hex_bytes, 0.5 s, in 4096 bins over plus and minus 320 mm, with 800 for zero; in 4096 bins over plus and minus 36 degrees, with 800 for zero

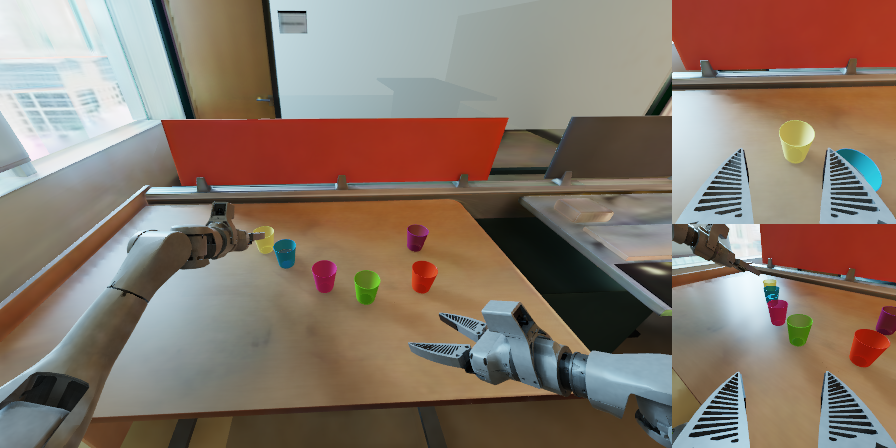R 207 524 360, -54 55 64, 76 0 65, 103. L -289 517 706, 0 55 84, 100 0 0, 102. Base. Camera 661, 0 56 83, 100 0 0

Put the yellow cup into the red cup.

80080080080080080025880080080080080080026A8977BF800
